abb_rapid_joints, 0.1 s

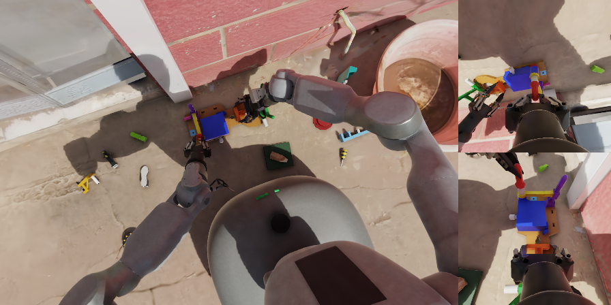R joints -2 78 -83 37 43 0 -37, 507 2 29, 1 50 -86, 100 -2 1, 60. L joints 33 -39 47 -97 108 -10 36, 459 168 126, 63 -18 -76, 28 96 0, 18. Camera 312 99 1142, 5 -2 -100, -32 -95 0
T_ROB_R: MoveAbsJ [-2.3,78.1,-83.1,36.8,43.2,-0.5,-37.0], vmax, fine, tool0;
T_ROB_R: g_MoveTo 60.0;
T_ROB_L: MoveAbsJ [33.1,-39.3,47.3,-97.0,108.4,-9.5,36.0], vmax, fine, tool0;
T_ROB_L: g_MoveTo 17.8;

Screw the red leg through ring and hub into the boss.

T_ROB_R: g_MoveTo 18.8;
T_ROB_L: MoveAbsJ [33.2,-39.8,47.5,-96.1,108.6,-9.3,35.7], vmax, fine, tool0;
T_ROB_L: g_MoveTo 0.0;
